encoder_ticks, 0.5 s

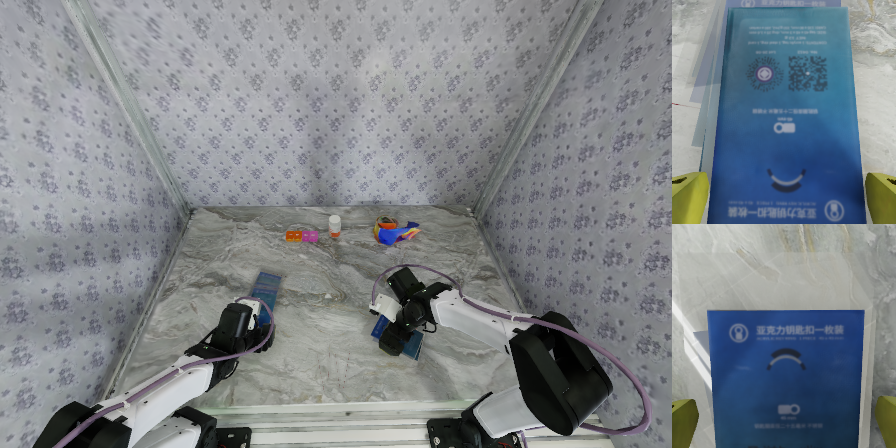R joints 27 88 47 -37 -7 -29, 242 -159 24, 12 19 -97, 84 -55 0, 90. L joints -22 65 17 -2 -8 -10, 261 232 24, 63 -8 -77, -13 -99 0, 75. Camera -76 25 811, 68 -3 -73, -3 -100 1
2357,3045,2580,1622,1971,1719,90,1801,2791,2245,2020,1958,1937,75

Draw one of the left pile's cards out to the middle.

2357,3045,2579,1622,1971,1720,91,1801,2713,2295,1906,1960,1940,64
